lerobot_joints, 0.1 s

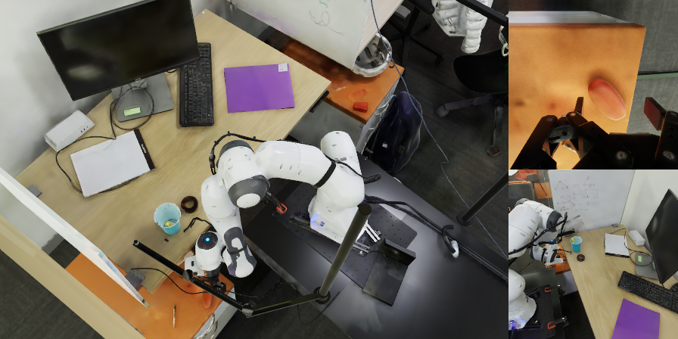R joints 48 62 12 -122 -12 189 -28, 174 474 -169, -12 20 -97, -99 -6 11, 78. Camera -263 709 1733, 31 -34 -89, -75 -66 0
{"j1.pos": 48.5, "j2.pos": 62.0, "j3.pos": 12.4, "j4.pos": -122.3, "j5.pos": -11.8, "j6.pos": 188.8, "j7.pos": -28.3, "grip.pos": 88}

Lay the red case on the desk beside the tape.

{"j1.pos": 49.8, "j2.pos": 63.6, "j3.pos": 11.4, "j4.pos": -120.7, "j5.pos": -13.9, "j6.pos": 189.7, "j7.pos": -29.5, "grip.pos": 89}
